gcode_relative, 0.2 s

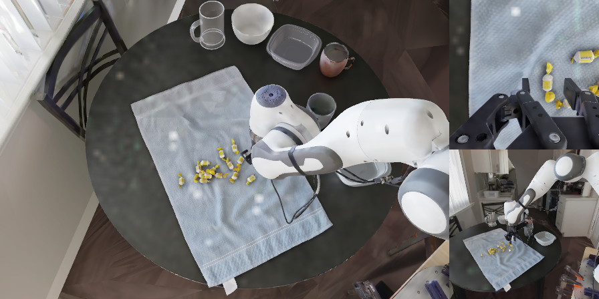R 657 -26 54, 0 -5 -100, 13 99 -5, 43. Camera 329 394 1116, 35 -29 -89, -64 -77 0

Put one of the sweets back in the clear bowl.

G91 G1 X2.2 Y1.4 Z-1.2 A0.3 B-0.2 C0.3 S41.7
